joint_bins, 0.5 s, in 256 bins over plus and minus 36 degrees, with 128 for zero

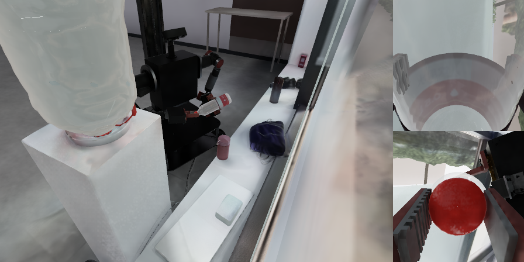R joints 106 -114 -64 -121 59 102 111, 343 -93 601, 48 88 -7, -87 46 -19, 32. L joints -75 -102 146 -106 146 26 -7, 394 19 645, 79 -36 50, 56 9 -82, 61. Camera 1113 -736 1239, -61 51 -60, 64 76 0

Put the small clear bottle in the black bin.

128 128 128 128 128 128 128 55 128 128 129 128 128 128 128 255
